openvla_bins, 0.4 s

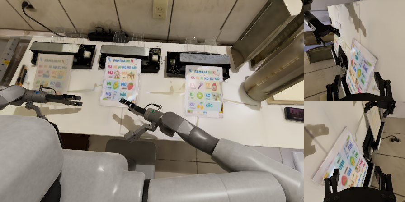R -125 21 684, -78 -27 57, -37 -53 -76, 72. L -366 1 710, 94 11 32, -34 35 87, 72. Camera 762, 0 -37 -93

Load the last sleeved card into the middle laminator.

132 127 123 132 122 129 254 128 128 128 128 128 128 255
